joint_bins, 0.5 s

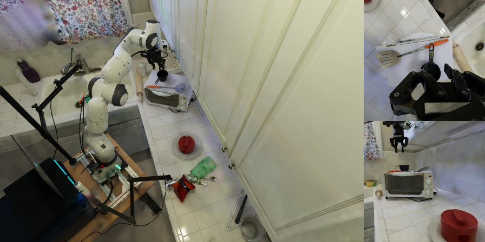R joints 1 20 19 -68 -7 86 -3, 625 160 356, -4 -1 -100, -37 93 0, 48. Camera -72 -787 1290, 42 42 -81, 70 -71 0

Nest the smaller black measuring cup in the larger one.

done
